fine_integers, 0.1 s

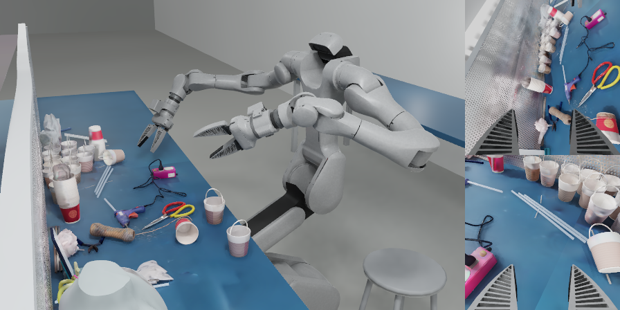R 250 -591 98, 62 23 -75, 39 -92 5, 82. L 247 121 326, 64 -64 -42, -57 -2 -82, 84. Base. Camera 773 1458 818, -39 -85 -34, -91 42 0
25009,-59095,9752,-27847,-5981,-10742,8154,24658,12086,32633,-14302,20511,-15633,8376,0,0,0

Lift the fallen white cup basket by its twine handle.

25226,-59061,9223,-27843,-5958,-10724,8095,24636,12083,32637,-14305,20512,-15633,8530,-19,-5,-1
